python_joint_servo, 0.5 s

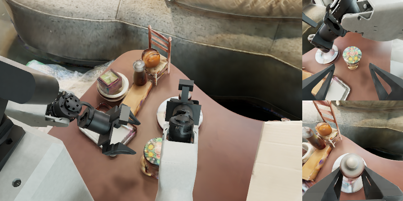R joints 1 -9 17 102 -10 -45 -3, 601 -90 128, 77 23 -59, 28 -96 -1, 41. L joints 40 55 -79 -122 46 26 5, 395 -17 199, 24 -77 -60, -96 -29 -1, 90. Camera 21 -259 1095, 48 24 -85, 42 -91 -2
right.servo_j([0.018, -0.156, 0.295, 1.779, -0.171, -0.781, -0.047])
right.gripper.move(0.041)
left.servo_j([0.698, 0.964, -1.376, -2.134, 0.805, 0.455, 0.084])
left.gripper.move(0.090)

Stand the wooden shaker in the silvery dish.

right.servo_j([0.008, -0.168, 0.326, 1.713, -0.183, -0.717, -0.049])
right.gripper.move(0.000)
